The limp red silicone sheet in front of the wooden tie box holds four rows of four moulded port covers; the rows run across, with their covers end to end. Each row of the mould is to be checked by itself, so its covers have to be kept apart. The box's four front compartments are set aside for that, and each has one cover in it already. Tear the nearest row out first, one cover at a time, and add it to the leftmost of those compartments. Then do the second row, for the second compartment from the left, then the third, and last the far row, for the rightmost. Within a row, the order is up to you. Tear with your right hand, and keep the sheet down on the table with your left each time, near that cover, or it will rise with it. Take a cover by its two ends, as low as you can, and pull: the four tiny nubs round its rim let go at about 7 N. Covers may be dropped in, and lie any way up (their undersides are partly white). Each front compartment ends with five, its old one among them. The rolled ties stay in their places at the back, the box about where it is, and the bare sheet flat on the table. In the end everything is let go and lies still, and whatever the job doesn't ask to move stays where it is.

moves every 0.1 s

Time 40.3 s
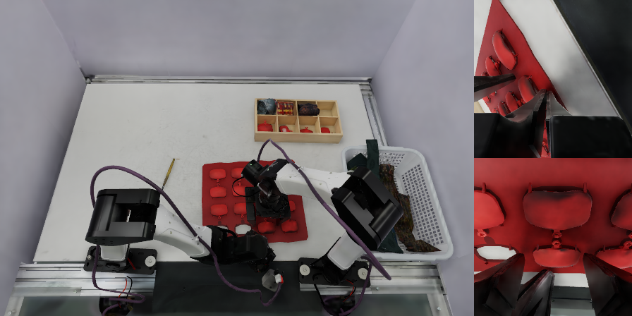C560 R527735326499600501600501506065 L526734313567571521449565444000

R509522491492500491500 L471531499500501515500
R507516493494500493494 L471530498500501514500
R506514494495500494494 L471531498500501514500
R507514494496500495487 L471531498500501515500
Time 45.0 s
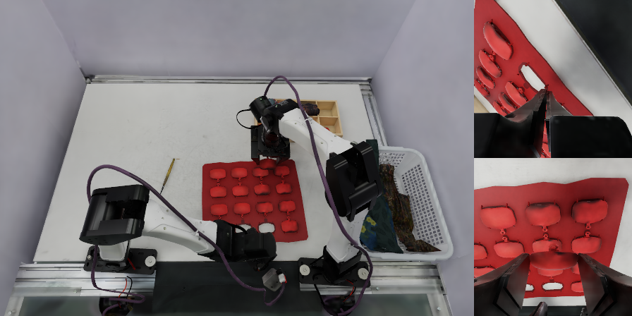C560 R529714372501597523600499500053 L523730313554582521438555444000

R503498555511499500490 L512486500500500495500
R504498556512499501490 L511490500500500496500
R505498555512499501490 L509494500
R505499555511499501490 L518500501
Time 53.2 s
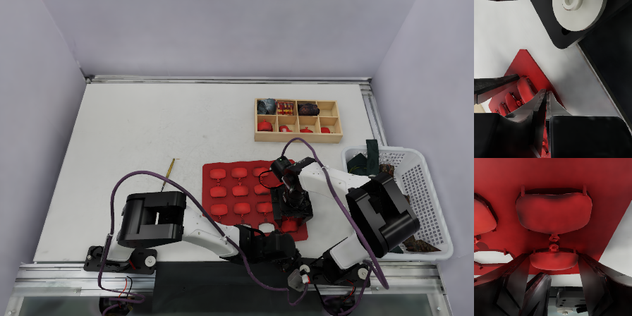C560 R545736327501600497600499506053 L543734313568571520448566446000

R501497500502500500488 L470537499499500515500
R501492501502500501490 L471537499499501515500
R501474501 L471537499499500515500
R500456501 L470537499499500515500
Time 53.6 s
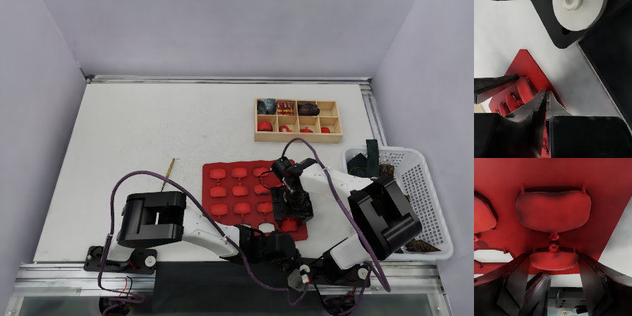C560 R545734327500600499600500506053 L543734313568571520448566446000

R500448502 L471537498499501515500
R501450500 L471537499499501515500
R505471493496500498490 L471536498499501514500
R507486490494500496490 L471536499499501515500
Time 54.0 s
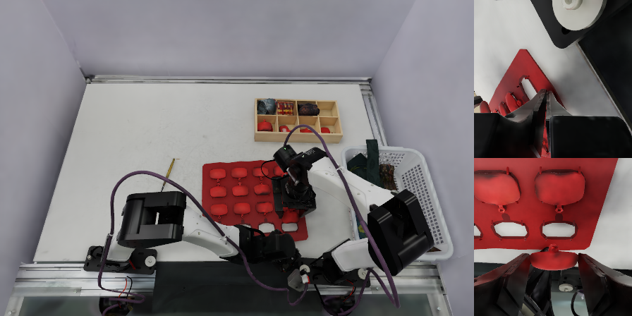C560 R544722329498600503600502506053 L543734313568570520448566446000

R506492493496500497490 L471536498499501515500
R503493497 L471536498499501515500
R501493500 L471536498499500515500
R501493501 L471536498499500515500
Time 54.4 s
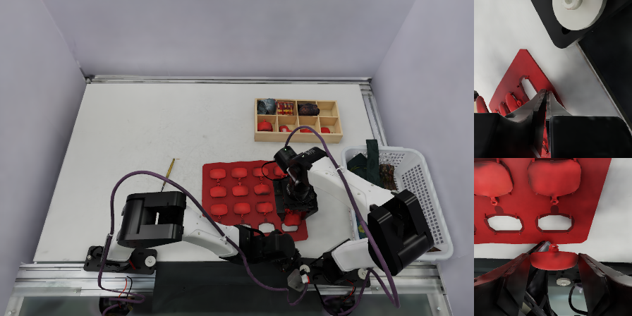C560 R545721327500600500600500506053 L543734313568570520448566446000

R500494502 L471536499499500515500
R500496502 L471536499499500515500
L471536499499500515500
L471536498499501515500
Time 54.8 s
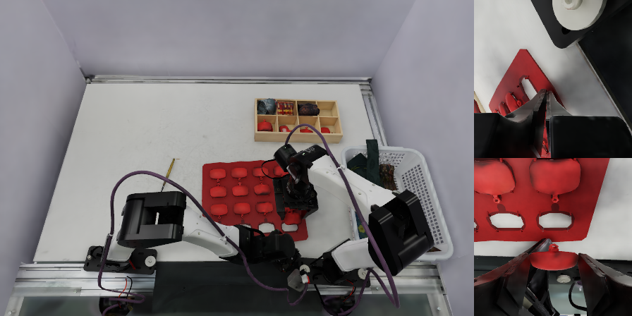C560 R545720327500600500600500506053 L543734313568570520448566446000

L471536498499501515500
L471536498499500515500
L471536499499500515500
R500499507 L471536498499500515500
R499498512502500500490 L471536498499501515500
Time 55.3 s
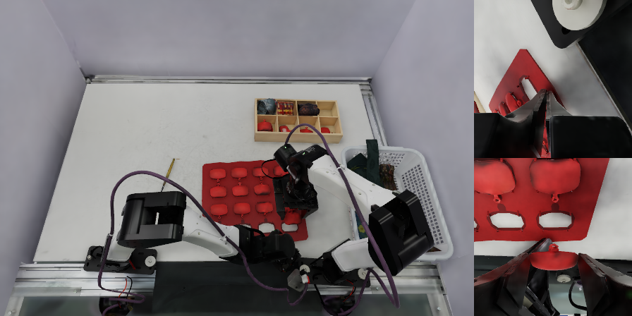C560 R545720327500600500600500506053 L543734313568570520448566446000

R496496526504501500490 L478528499499500515500
R495496536506501500490 L484519499499500515500
R496496539506500499490 L488515499499501515500
R496496542507500499490 L492503500499501513500
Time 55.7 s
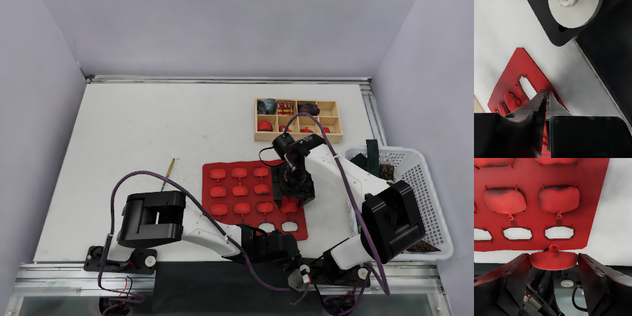C560 R543717335499600503600500503053 L542734313565573520445564446000

R495496544509499499490 L496492500499501510500
R495496548510499500490 L501481500499500507500
R494497550510499500490 L504477500499500504500
R494497552511500500490 L508473501
